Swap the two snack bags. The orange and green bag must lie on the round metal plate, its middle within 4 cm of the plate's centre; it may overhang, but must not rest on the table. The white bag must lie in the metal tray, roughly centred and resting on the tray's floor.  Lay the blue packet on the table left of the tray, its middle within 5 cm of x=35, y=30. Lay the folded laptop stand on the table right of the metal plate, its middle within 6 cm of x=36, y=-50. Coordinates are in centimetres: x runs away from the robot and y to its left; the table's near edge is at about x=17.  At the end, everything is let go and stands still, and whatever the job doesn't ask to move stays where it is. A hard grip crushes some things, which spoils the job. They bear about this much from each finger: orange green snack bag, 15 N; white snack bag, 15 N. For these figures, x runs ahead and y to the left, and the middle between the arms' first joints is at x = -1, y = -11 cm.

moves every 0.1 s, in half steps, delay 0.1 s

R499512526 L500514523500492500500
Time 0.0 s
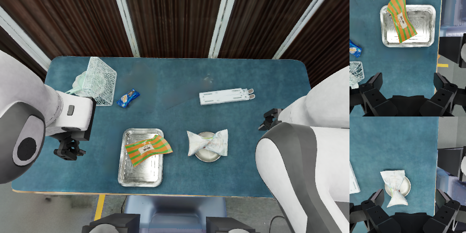C569 R563631283498600499494499400085e557545166 L436629288500600500498500400085e434545171

R499524551500496500500 L501530546500484500500
R499538575 L500544568500476500500
R498550590496492499500 L503558580496470499500
R497556599494492500500 L505564587494468500500
R493558602494490500500 L507564593491468499500
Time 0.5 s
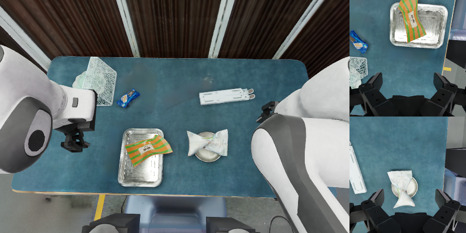C569 R563634291499600503495502400085e558542173 L436633296500600503508503400085e434542177

R493558602494490500500 L510564594493468498500
R493558600494488500500 L510562594493468498500
R492558598494488500500 L511560592495468498500
R493558596496490499500 L510558590495468498500
R493560596496490499500 L510558590497468497500
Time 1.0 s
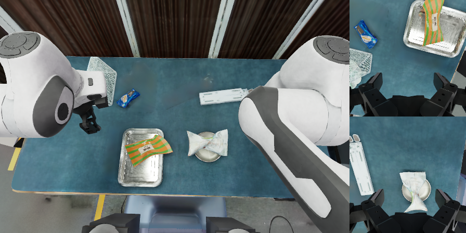C569 R563643307499600501498501400085e559537194 L436643311499600502526502403085e435537198

R495562595496490499500 L508558590497468497500
R495562593496488499500 L508560590497468497500
R495564595497488499500 L508560590497468497500
R495566593497490499500 L508562590497468497500
R495568593497490499500 L507562591497468499500
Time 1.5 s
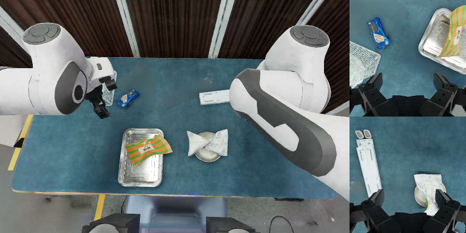C569 R562652322499600501502501400085e559538214 L437652325500600502543502410085e435538217

R496570591497490499500 L507562591496470499500
R496570592497488499500 L505562592496470501500
R498572590497488499500 L503564594496470501500
R498572590497488499500 L502564595499470503500
R498574590499490498500 L500568591499470503500
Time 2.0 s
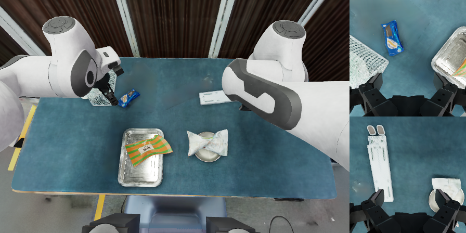C569 R562662336499600500506500400085e560543232 L438661339501600501560500420085e434542234

R498576590499490498500 L499572587497470503500
R496572586499490498500 L499576570497472503500
R497566577499490498500 L498576556498476505500
R498556566499490496500 L497570541499480504500
R498540549499492496500 L499552526499486504500
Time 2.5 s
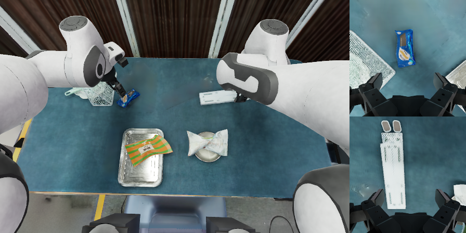C569 R561673349499600500509500400085e560550247 L438672351502600500573499431085e433549249

R499534540499492496500 L498542518499488504500
R499530534499492498500 L498534511499490504500
R501528532499492496500 L497532510500490506500
R502526529499492496500 L499532509500490506500
R501526527499492496500 L499534509500492506500
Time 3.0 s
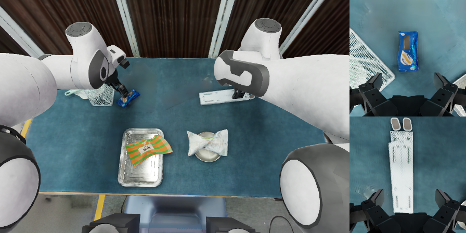C569 R561678355499600500511500401085e560555253 L438678353502600500577498436085e433552253

R502526525499494496500 L499534509499492504500
R502526523499494496500 L498534507499492504500
R502526523499494496500 L498534507499492504500
R500522519499494496500 L498526507499494504500
R501520515499494496500 L498520507499496504500
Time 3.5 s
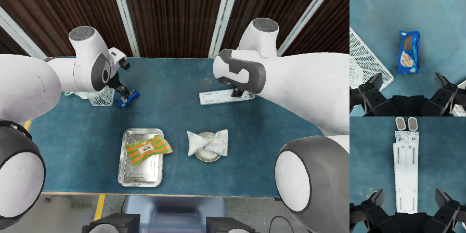C569 R561680358499600500511500401085e560557256 L438682353502600500580498439085e433553255

R501516510499494496500 L501516508
R501514508499494496500 L501512508
R503512508499494496500 L501512508
R503512508499494496500 L501512508
R500512506 L498512507
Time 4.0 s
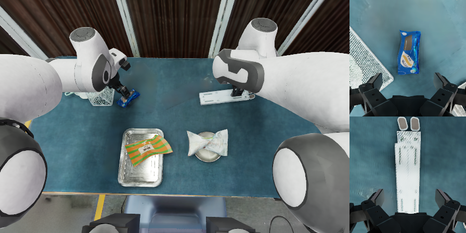C569 R561681359499600500512500401085e560558257 L438683353502600500580498440085e433554256

R501510504 L498510507
R501506502 L498508505
L499502503
R504496499 L498498501
R504494499 L499496498
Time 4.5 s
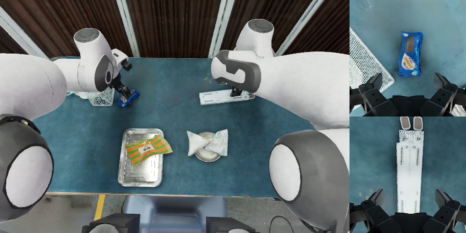C569 R561683360500600500514500401085e560559258 L438685354500600500580500441085e434555257

R503496497 L499496496
R501496496 L499496496
R501498496 L499496496
R499498496 L499496496
R499496496 L501496496
R499496496 L501496496
R499496496 L501496496
R501496497 L501496496
R501496497 L501496496
R501496497 L501496496
R499496498 L501498496
R499496498 L501498496
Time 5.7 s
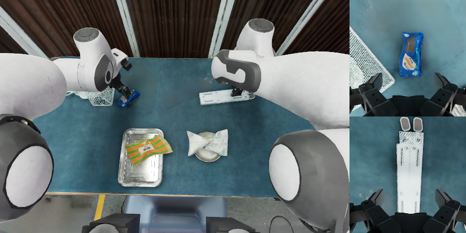C569 R561683360501600500514500401085e560559258 L438684355500600500581500441085e434555257

R499496498 L500500494
L500500494
L500500494
L500500494
L501500496
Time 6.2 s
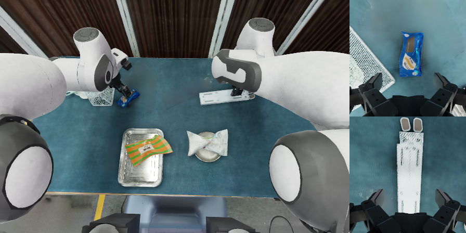C569 R561682360501600500514500401085e560559258 L438684354500600500581500441085e434555257

R499502496
hold
hold
hold
R499528498 L504524499500502500488
R499554498 L507548495500504500488
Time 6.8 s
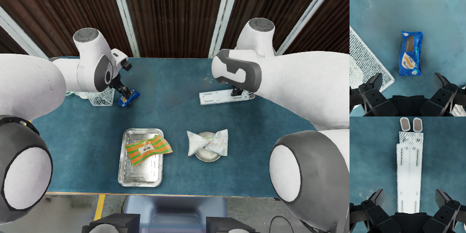C569 R561682360501600500514499401085e560559258 L438684354500600500580500441085e434555257

R501578502 L508572497500504500489
R501590508 L508584504
R501582515 L506576511
R500576517 L505570515502504499500
R500564519 L504558518
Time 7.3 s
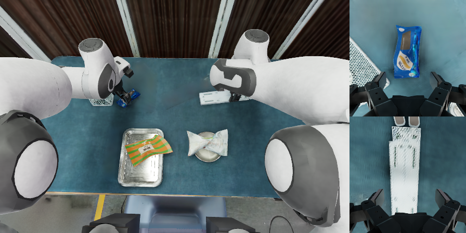C569 R561692357501600498514498401085e560562261 L438693351500600498580499440073e434557260

R501554521 L505548520
R502544523 L504538522
R502540523 L504536522
R502538523 L504534524
R502538525 L504534524
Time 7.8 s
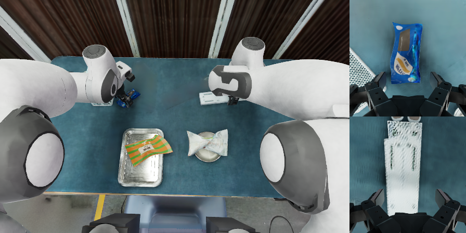C569 R561698357500600498514498401085e560565264 L438699350500600498580499440073e434560263

R502536525 L504534524
R502536525 L504534524
R500538525 L502536525
R501532527 L502532525
R501528527 L503526527
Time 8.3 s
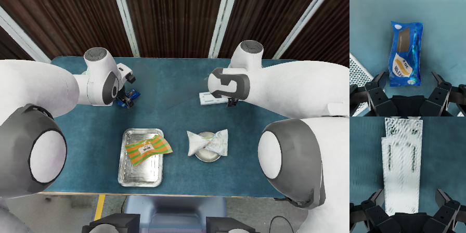C569 R561702357500600498514498401085e560567265 L439701350500600498580499440073e434561264

R501524527 L503522527
R501520527 L503520527
R501520527 L503518527
R502518523 L503518527
R502516516 L502518525
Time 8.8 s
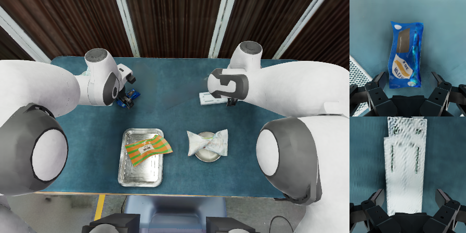C569 R561703358500600499514499401085e560568266 L439702351500600499580499440073e434562265

R501510510 L500516519
R501502504 L498510511
R502496499 L498504505
R501492497 L496496499
R501492496 L497492497
